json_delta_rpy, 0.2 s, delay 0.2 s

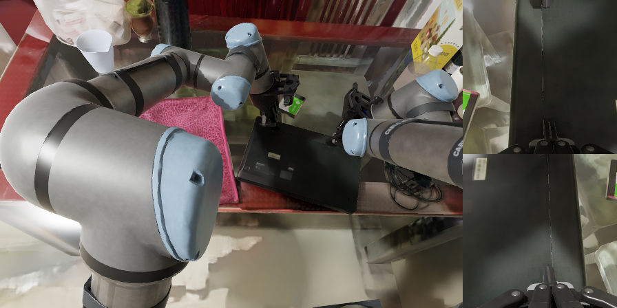R 496 -365 57, 17 39 -91, 92 -39 0, 0. L 561 -213 56, -16 -39 -91, -92 40 -1, 0. Camera 67 14 762, 50 -10 -86, -11 -99 6

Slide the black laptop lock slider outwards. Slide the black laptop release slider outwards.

{"right": {"position": {"x": 0.2, "y": 0.0, "z": -1.9}}, "left": {"position": {"x": -0.1, "y": -0.1, "z": -1.9}}}
